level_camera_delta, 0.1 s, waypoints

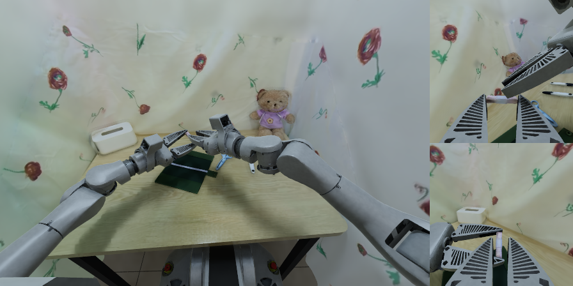R -82 410 557, -65 33 68, 72 -1 69, 31. L -106 434 569, 67 10 73, 68 32 -67, 64. Base. Camera 578, 0 63 78, 100 1 0

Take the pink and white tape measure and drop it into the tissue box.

R523503488498509499520 L501500499500500500486 B499501500
